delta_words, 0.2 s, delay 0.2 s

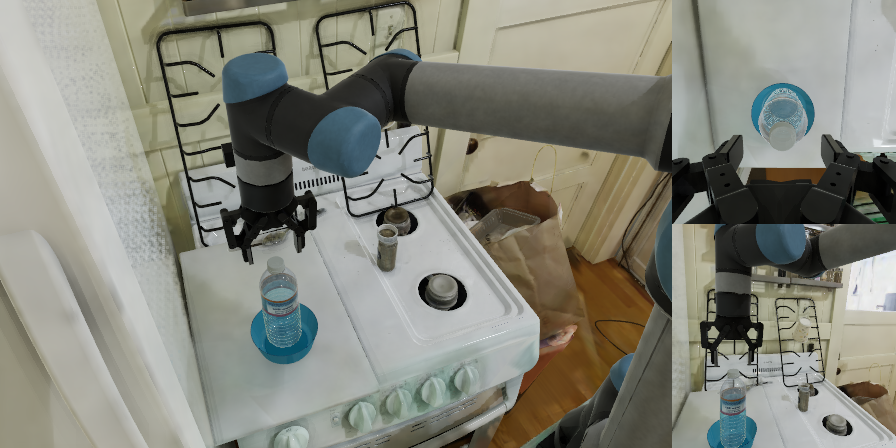R -97 550 534, 0 100 0, 94 1 33, 68. Camera 815, 0 68 73, 100 0 0

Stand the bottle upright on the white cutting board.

R down 23 tipaway 0 close 1
